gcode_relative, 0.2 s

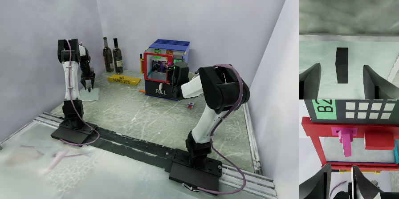R 356 -83 259, 96 27 0, 1 -2 -100, 19. L 344 499 27, -1 0 -100, 52 -85 0, 44. Camera -447 -266 627, 77 29 -58, 35 -94 0

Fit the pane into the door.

T1 G91 G1 X0.0 Y0.0 Z0.0 A0.0 B0.0 C0.0 S17.3
T2 G91 G1 X0.0 Y0.0 Z0.0 A0.0 B0.0 C0.0 S43.7
